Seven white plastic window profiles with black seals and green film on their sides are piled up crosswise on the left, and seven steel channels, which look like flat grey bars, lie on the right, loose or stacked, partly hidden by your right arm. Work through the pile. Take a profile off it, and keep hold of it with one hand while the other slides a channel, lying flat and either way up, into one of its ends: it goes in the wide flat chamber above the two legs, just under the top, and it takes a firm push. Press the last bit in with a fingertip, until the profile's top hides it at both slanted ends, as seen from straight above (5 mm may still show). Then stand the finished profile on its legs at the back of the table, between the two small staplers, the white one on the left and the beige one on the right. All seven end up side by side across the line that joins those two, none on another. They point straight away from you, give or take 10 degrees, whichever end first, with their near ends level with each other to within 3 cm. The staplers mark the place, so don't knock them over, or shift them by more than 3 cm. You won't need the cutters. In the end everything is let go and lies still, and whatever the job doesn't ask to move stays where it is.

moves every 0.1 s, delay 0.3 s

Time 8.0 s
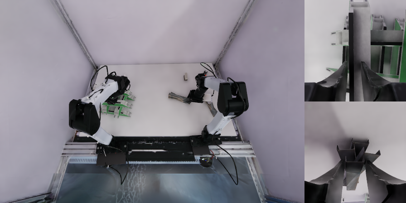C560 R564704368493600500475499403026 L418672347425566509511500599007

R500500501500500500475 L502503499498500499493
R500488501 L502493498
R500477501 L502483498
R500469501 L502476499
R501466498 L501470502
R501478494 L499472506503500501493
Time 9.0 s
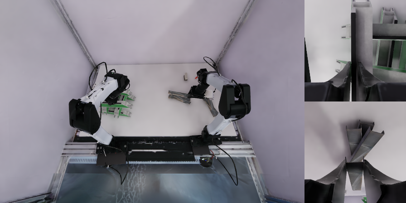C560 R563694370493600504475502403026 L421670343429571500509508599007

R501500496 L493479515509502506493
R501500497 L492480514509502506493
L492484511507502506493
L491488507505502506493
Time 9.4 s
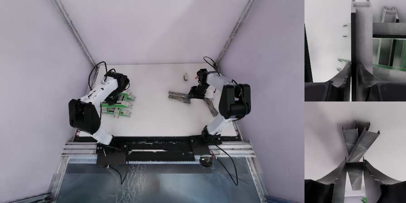C560 R563694369493600502475500403026 L421669344430571501509508599007

L492491505504501505493
L494493504503501504493
L496495503503501503493
L499497502
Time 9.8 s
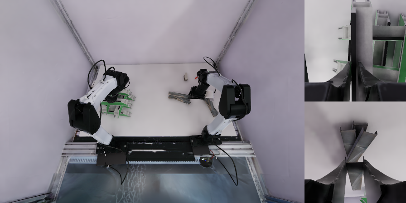C560 R563694368493600501476499403026 L420667346428570504510504599007

hold
hold
L501502500
L501502500
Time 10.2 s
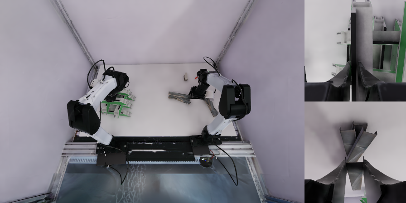C560 R563694368493600501476499403026 L419665347426567507511502599007

L501502500
L501502500
L501502500
hold
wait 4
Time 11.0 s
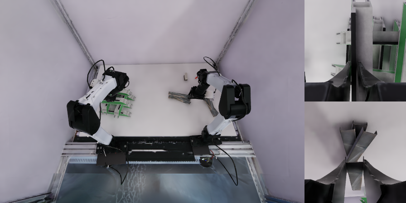C560 R563694368493600501476499403026 L419665347426567507511501599007

L507497497497508500493
L514493495495516501493
L525487492495525501493
L531483490496530501493
L534482492498533502493
L535482495499533502493
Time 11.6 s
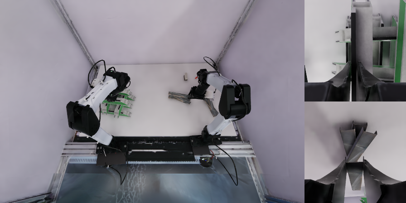C560 R563694368493600501476499403026 L422663347427567513519502598007

L536486499501533502493
L537489502502533502493
L536494503504533502493
L536496504505533502493
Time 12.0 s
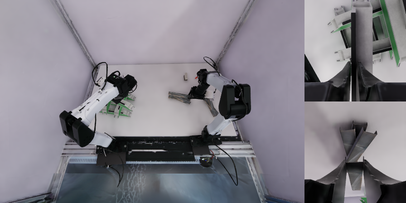C560 R563694368493600501476499403026 L434657343437568536550501586007

L535499503506533502493
L536500503506533502493
L537501502507534501493
L539501502507534501493
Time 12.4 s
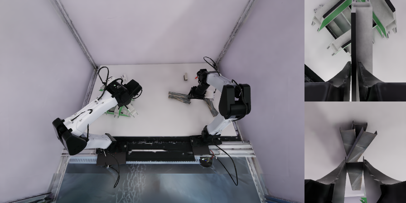C560 R563694368493600501476499403026 L446655341455567559579498561007

L541501501506535499493
L545500500506535498493
L548501498505537497493
L550501497505538497493
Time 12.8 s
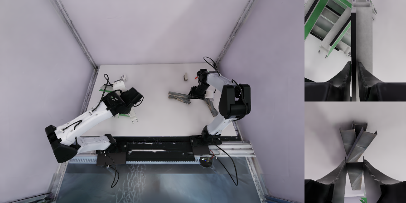C560 R563694368493600501476499403026 L453656338473563573593499536007

L553499495505540495493
L557496495506541494493
L559495494507544492493
L560495493509546491493
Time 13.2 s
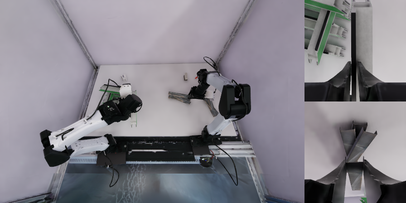C560 R563694368493600501476499403026 L461657335498561580600500503007

L553501493510546491493
L548505493512547491493
L541509496513546491493
L536510498515545490493
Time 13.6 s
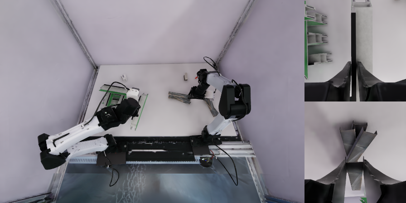C560 R563694368493600501476499403026 L472661331532558575592499462007

R496500501500495500490 L532511500515543490493
R492500501501490500490 L530510500516542490493
R485500502502482500490 L526506507516534489493
R480502501502476500490 L523503513517527489493
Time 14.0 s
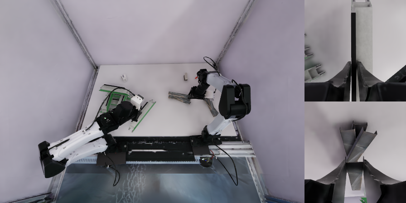C560 R563694368493600501476499403026 L475671329552557564577500437007

R475504501502471500490 L521510511513520490493
R475507500501469500490 L520518507509516491493
R475508500501468500490 L520516502507513492493
R475508500502467500490 L519509502507511491493
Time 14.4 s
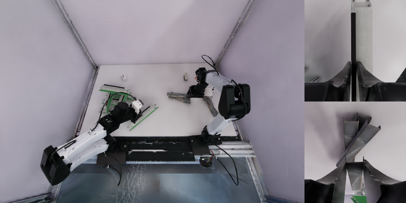C560 R560692369493600504491503400026 L475682331566554553562502421007

R475507501503467500490 L520497506508509490493
R476507502503467500490 L520492508509509489493
R477512501502471500490 L517498504506508491493
R477517499501475500490 L513506499503508493493
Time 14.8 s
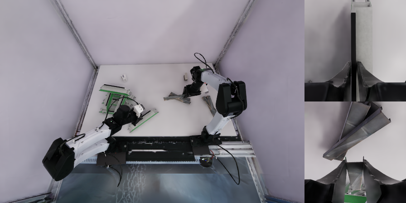C560 R553692370492600504520506402026 L475694329567556548557502418007

R479526494500482500490 L511504498502507494493
R480532492500488500490 L510500498502507494494
R483536490500493500490 L502503496498503498493
R486540487498496499490 L494509493494499502493
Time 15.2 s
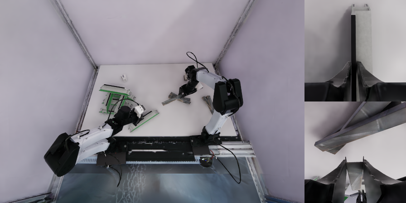C560 R546693370490599505545509411026 L476697330569554548556502417007

R490532490 L494509493494499502493
R494523495 L495508494494500502493
R497515497 L498508494495501501493
R499513496 L499508495495501501493
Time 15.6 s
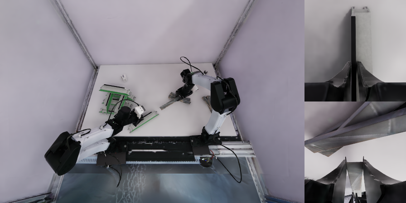C560 R541700368490599505553510416026 L476698330569555548556502417007

R499513494497501499490 L499508495495501501493
R500513493497501499490 L499508495495501501493
R500512493497501499490 L499508495495501501493
R500509494 L499507495496501501493
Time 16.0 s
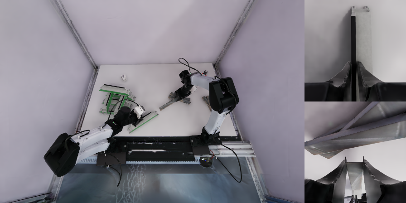C560 R540702369489599507554512416026 L475698329568555548556502417007

R499504498 L499505496497501500493
L499504497
L499504497
L499504497
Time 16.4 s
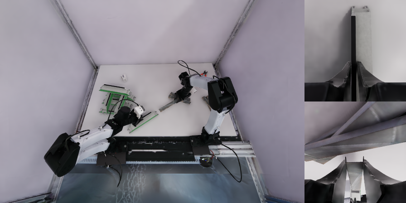C560 R540705367490599504553509416026 L475698329568555548557501418007

L500504496
L500503497
L499503497
L499503497
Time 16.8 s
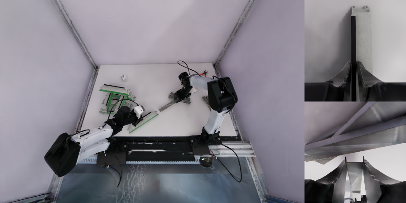C560 R540705367490599504553509415026 L475699329568556547557500418007

L500503497
L500503497
L500503497
L499503498
L499503498
L499502498
L499502498
L499502498
L499502498
L500502498
L499502498
L499502499
L499502499
R496499498499501501490 L500501499
R491499497499502501490
R487499495
R484499494
R485499493
R486499494499501501490
R487499494
R487500493
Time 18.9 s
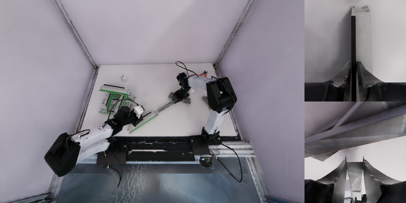C560 R536705365489599504553509416026 L475699329568556547557500418007

R489500495500501499490
R493501496
R497501498501501498490
R500501501501502497490
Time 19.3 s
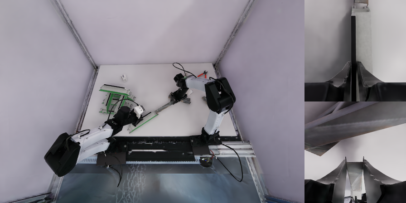C560 R532705364489599503553508416026 L475699329568556547557500418007

R502501501502500497490
R502501500502498497490
R502501501502499497490
R502501501502499497490
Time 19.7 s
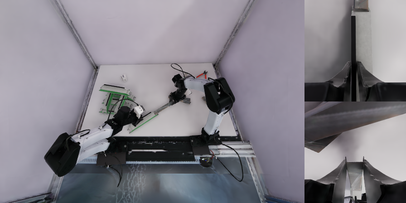C560 R530705363490599503554508416026 L475699329568556547557500418007

R502501501
R502501501
R502501501
R502501501
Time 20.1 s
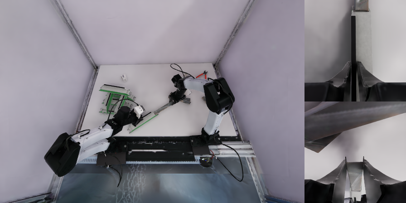C560 R530705362491600504554508417026 L475699329568556547557500418007

R502501501
R502500501
R502500501
R502500501
R502500501
